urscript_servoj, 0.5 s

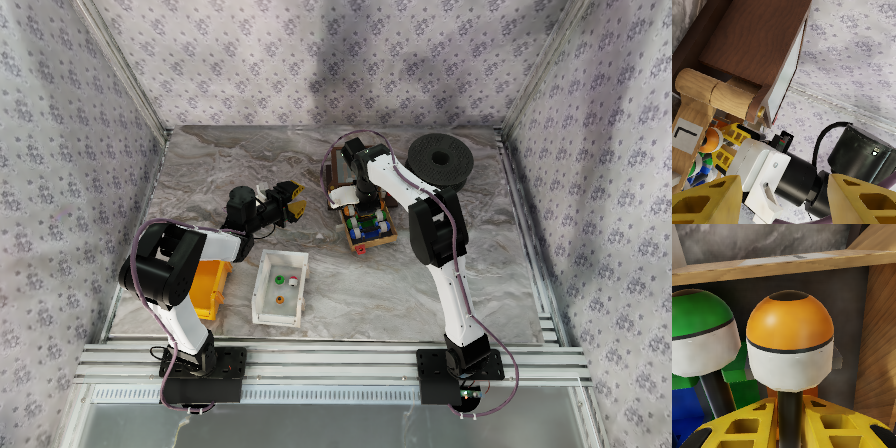R joints 28 134 113 -64 1 -74, 421 -87 47, 8 1 -100, 98 19 8, 10. L joints -20 102 38 50 30 -102, 400 84 139, 64 -74 -23, 39 6 92, 40. Camera -138 -15 952, 49 1 -87, 1 -100 0
servoj([0.4823, 2.3444, 1.9797, -1.1245, 0.0189, -1.2944]) # right
rq_move(228) # right
servoj([-0.3475, 1.7870, 0.6669, 0.8709, 0.5259, -1.7852]) # left
rq_move(144) # left

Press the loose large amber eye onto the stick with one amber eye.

servoj([0.4826, 2.3652, 1.9531, -1.0837, -0.0053, -1.3009]) # right
rq_move(187) # right
